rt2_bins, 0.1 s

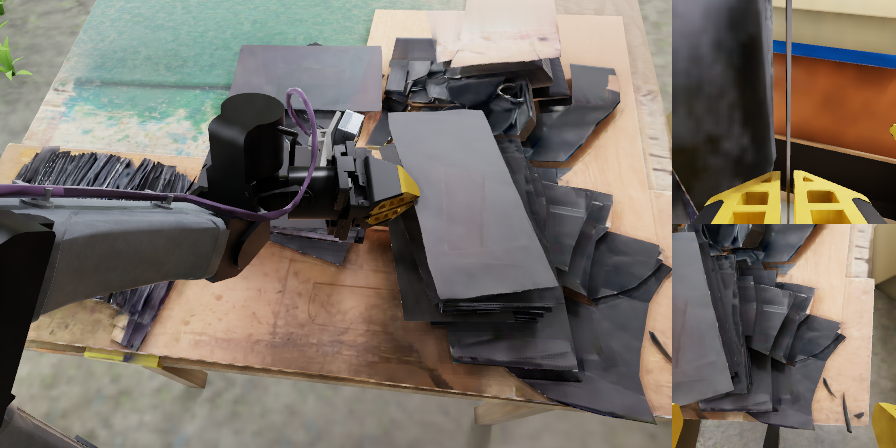R 270 -275 317, 47 1 -88, -1 -100 -2, 93. L 330 -44 154, 16 -97 -18, 5 -18 98, 2. Camera 67 -5 568, 47 8 -88, 8 -100 -5

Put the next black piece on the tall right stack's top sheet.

0 128 128 128 128 128 128 0 128 128 124 128 128 128 255
